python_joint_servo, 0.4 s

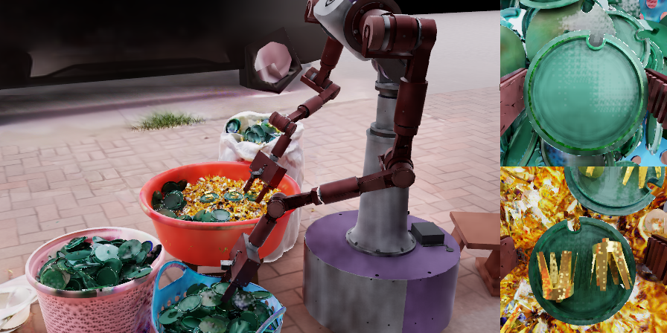R joints 144 -59 -138 -97 5 54 31, 309 -227 411, 52 10 -85, 36 -92 11, 91. L joints 41 94 -79 -69 12 43 -17, 458 366 358, 50 -1 -86, -1 -100 0, 76. Camera 541 1834 1284, -10 -93 -34, -99 11 0
right.servo_j([2.506, -1.033, -2.415, -1.688, 0.090, 0.939, 0.534])
right.gripper.move(0.091)
left.servo_j([0.720, 1.646, -1.381, -1.198, 0.216, 0.751, -0.295])
left.gripper.move(0.076)

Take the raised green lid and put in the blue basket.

right.gripper.move(0.057)
left.servo_j([0.720, 1.645, -1.379, -1.198, 0.215, 0.750, -0.297])
left.gripper.move(0.092)
